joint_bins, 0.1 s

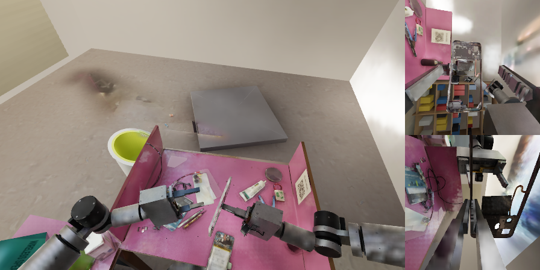R joints 123 -64 -1 78 -138 -32 -93, 326 -64 258, 39 92 1, -2 -1 100, 3. L joints -82 -94 122 -95 -90 47 -1, 338 21 297, 20 -97 11, 7 13 99, 78. Torso joints 31. Base. Camera 80 1 847, 68 1 -73, 0 -100 -1

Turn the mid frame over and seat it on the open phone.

128 129 128 132 129 137 126 0 128 128 128 128 128 128 128 255 128 128 128 128
